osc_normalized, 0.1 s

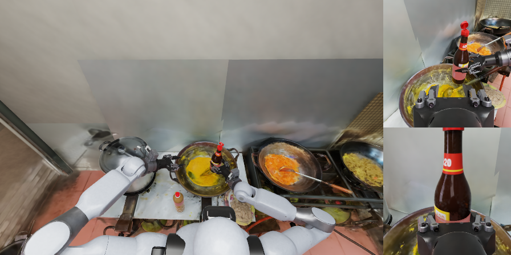R 537 -63 401, 86 40 -31, 41 -91 -3, 70. L 440 147 543, 47 -67 -57, -82 -57 0, 55. Camera -83 59 1382, 68 3 -73, 2 -100 -2

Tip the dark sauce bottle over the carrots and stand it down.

[0.024, -0.081, 0.006, 0.014, -0.003, -0.063, 0.36, 0.000, 0.000, 0.000, 0.000, 0.000, 0.000, -0.24]
